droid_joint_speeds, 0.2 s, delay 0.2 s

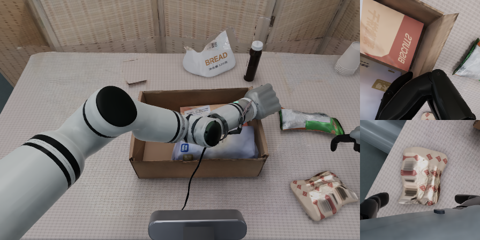R joints 33 -50 -18 -83 -108 63 15, 302 -381 144, -26 25 -93, 85 51 -11, 87, tips -6 85 134, -14 157 140, -19 80 84, -35 83 78, -48 85 62. L joints -101 -116 -18 -43 29 23 69, 476 -180 103, 3 -5 -100, 41 -91 5, 14, tips 24 98 112, 48 111 132, 34 80 72, 52 83 65, 65 78 56. Camera 12 11 713, 59 4 -81, 3 -100 -3

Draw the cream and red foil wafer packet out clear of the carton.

[0.00, 0.00, 0.00, 0.00, 0.00, 0.00, 0.00, 0.00, 0.000, 0.000, 0.000, 0.000, 0.000, 0.000, 0.000, 0.000, 0.000, 0.000, 0.000, 0.000, 0.000, 0.000, 0.000, -0.01, 0.00, 0.01, 0.01, -0.01, -0.01, 0.00, 1.00, 0.000, 0.000, 0.000, 0.000, 0.000, 0.000, 0.000, 0.000, 0.000, 0.000, 0.000, 0.000, 0.000, 0.000, 0.000]
